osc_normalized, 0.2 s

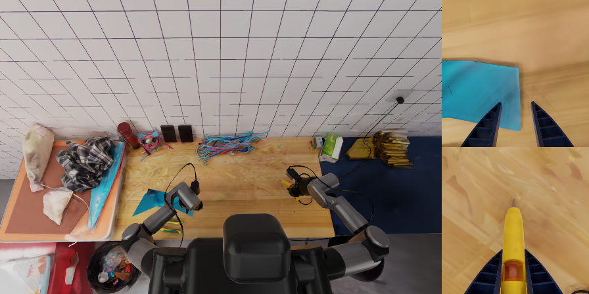R 362 -339 91, 24 19 -95, 60 -80 0, 24. L 285 198 24, 0 0 -100, -16 -99 0, 35. Camera 47 58 1331, 42 -2 -91, -2 -100 1

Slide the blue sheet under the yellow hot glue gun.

[-0.011, 0.013, 0.003, 0.007, -0.002, 0.217, 1.00, -0.001, -0.002, -0.025, -0.001, 0.000, 0.001, 0.34]
